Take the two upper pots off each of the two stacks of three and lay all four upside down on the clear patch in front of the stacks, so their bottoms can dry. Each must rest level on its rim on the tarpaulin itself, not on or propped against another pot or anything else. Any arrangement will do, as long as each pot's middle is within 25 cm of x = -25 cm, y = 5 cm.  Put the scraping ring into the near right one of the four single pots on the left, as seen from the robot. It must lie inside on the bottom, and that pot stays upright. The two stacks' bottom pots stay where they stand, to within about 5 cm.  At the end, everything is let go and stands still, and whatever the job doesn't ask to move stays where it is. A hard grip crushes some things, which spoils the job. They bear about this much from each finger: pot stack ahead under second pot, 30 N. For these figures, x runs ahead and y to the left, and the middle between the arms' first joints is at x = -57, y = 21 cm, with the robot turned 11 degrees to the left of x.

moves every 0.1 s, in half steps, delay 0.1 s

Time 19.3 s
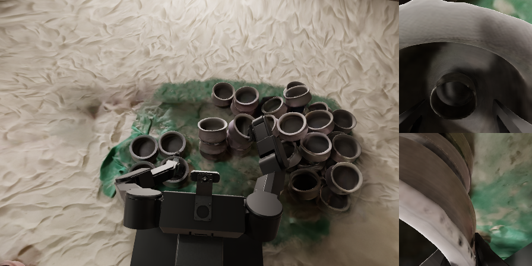C559 R582813429470596501524508403021e600745362 L470858398506597523597500478067e416770349

R550410502525470480490 L497374520512508499500
R569428495532456476490 L501368522518514497500
R566460474527454469490 L498374504522520493500e437458488
R549488459518456468490 L493382488525524493500e431458472
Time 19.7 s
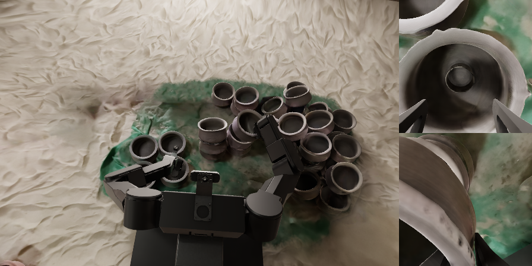C559 R592801428482598510546517413021e612740356 L470836398508596528596500473067e406762349

R520502457515452471490 L490400477521518491500
R508498464517452469490 L492418473520518493500
R497490470518452471490 L493440480515516496500
R500492470518454471490 L492452486510512497500
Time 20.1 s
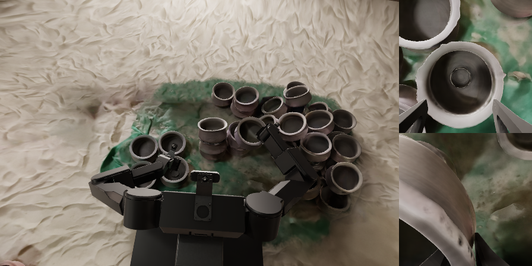C559 R598802420499598518575512435021e623739346 L469817394518590540592499460067e395755345

R498496468518456471490e528500461 L492474496507504500500
R493500468517456469490e523504465 L491488502
R480504467518458471490 L491498502
R475502471521456471490 L491500502
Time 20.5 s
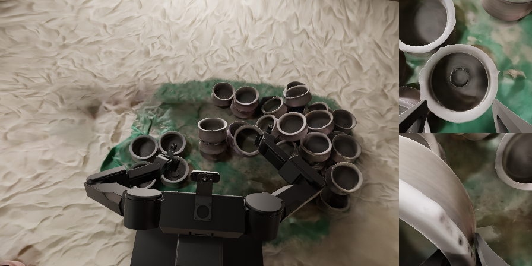C559 R597803414513594532593499464021e628739339 L469813393521588542590499457067e392753343

R475500474519456473490 L491500502
R478500474521458471490 L491500502
R475502477521460471490 L491500502
R472506476521460471482 L493500500
